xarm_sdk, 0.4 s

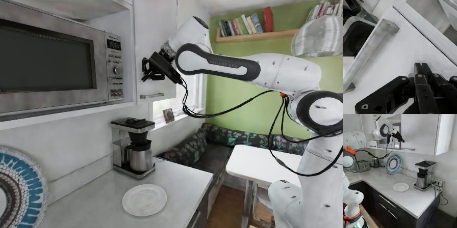R 641 -5 619, 82 -7 -57, 48 62 62, 1. Camera 113 601 613, 52 -83 -20, -85 -53 1
arm.set_servo_cartesian([641.0, -5.1, 618.9, 132.7, 32.9, 111.5])
arm.set_gripper_position(14)

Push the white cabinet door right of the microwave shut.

arm.set_servo_cartesian([652.6, -14.1, 632.8, 130.2, 35.0, 108.3])
arm.set_gripper_position(13)
